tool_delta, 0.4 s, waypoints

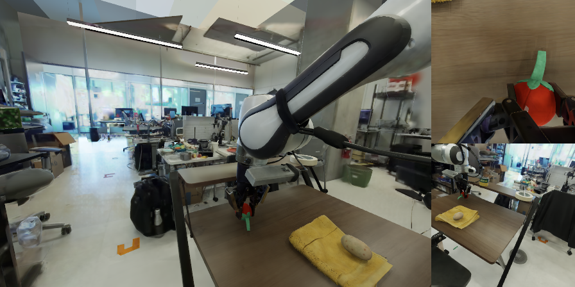R 100 296 446, -2 100 4, -92 -1 -40, 42. Camera 340, 1 18 98, 100 -3 0

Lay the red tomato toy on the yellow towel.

R564440431500500500460
